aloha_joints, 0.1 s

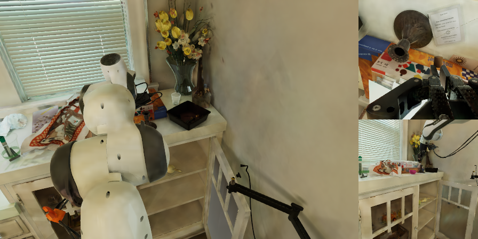R joints -16 27 -8 -82 -5 136 -17, 738 -324 133, 35 -27 -90, 7 96 -26, 10. Camera -123 -2 718, 67 -46 -58, -57 -82 0
[-0.273, 0.479, -0.144, -1.426, -0.093, 2.367, -0.294, 0.12]

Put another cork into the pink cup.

[-0.230, 0.422, -0.133, -1.502, -0.091, 2.359, -0.222, 0.00]
